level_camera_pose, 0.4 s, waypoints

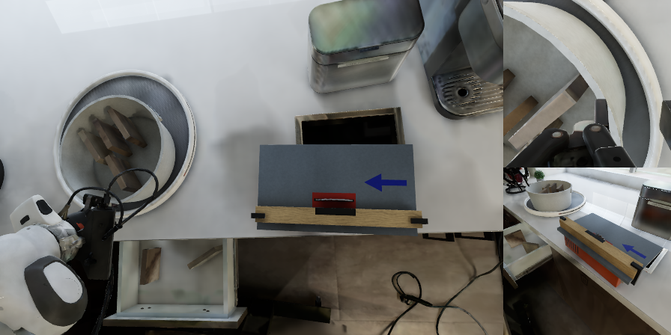R -449 696 29, -1 95 31, -22 30 -93, 40. Camera 881, -16 97 18, 99 16 0
R388674257499595531478530407040

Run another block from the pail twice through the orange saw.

R384676267504599514444514418046
